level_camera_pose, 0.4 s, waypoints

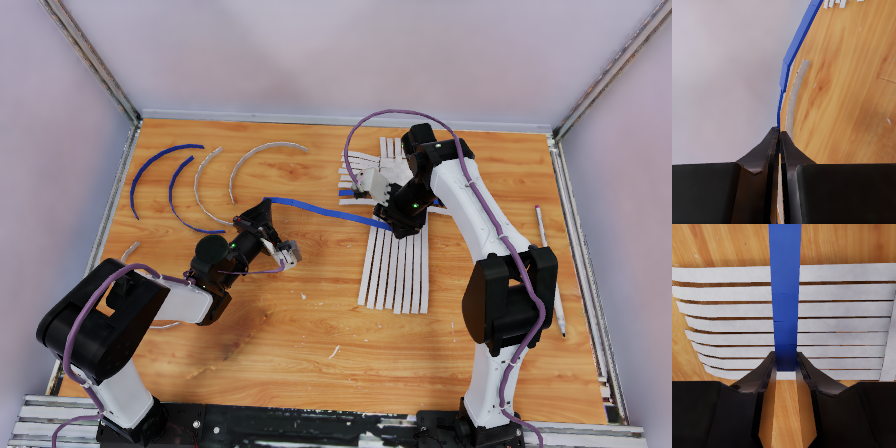R 132 763 330, -40 92 -7, 22 17 96, 14. L -148 749 384, 57 10 82, 25 93 -28, 1. Camera 855, 0 91 41, 100 0 0
R533691333460592493522517596014 L463687346557510582525593472001

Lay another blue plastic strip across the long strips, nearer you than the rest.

R550693331488598486520516597000 L459690348540518590504598479000
